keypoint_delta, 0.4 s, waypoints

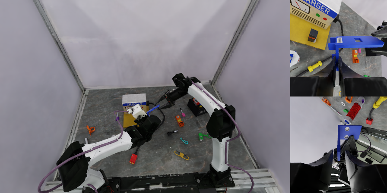R 68 649 490, -79 60 -13, 53 56 -63, 29. L 12 701 431, 0 43 91, 82 -52 25, 6. Camera 893, -1 76 66, 100 2 0

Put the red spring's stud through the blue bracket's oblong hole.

R500503501516517482485485518 L500499500494503499504497502
